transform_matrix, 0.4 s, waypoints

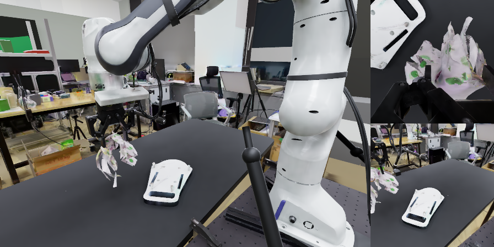R 441 335 236, 1 -1 -100, 1 100 -1, 65. Camera -94 534 485, 68 -65 -33, -69 -72 0
matrix: -1.000 0.014 0.008 0.441 0.014 1.000 -0.012 0.335 -0.008 -0.012 -1.000 0.236; gripper: 0.065

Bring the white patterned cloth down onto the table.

matrix: -1.000 0.015 0.004 0.405 0.015 1.000 -0.002 0.223 -0.004 -0.002 -1.000 0.255; gripper: 0.026
